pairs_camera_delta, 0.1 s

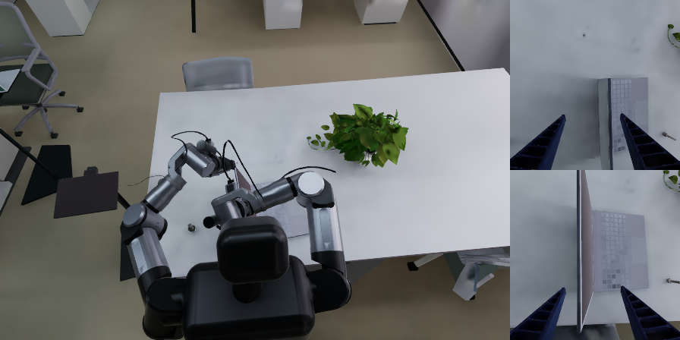R -38 157 1150, 13 2 99, 95 -29 -12, 72. L -127 4 1252, 26 10 96, 92 -32 -21, 72. Camera 1334, -3 -53 -85

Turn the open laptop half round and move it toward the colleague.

R: position x=-6 y=+5 z=-3 rotation rx=-0.1 ry=+1.2 rz=+0.0 grip=+1 | L: position x=+8 y=-6 z=+3 rotation rx=+0.0 ry=-0.5 rz=+0.2 grip=+1
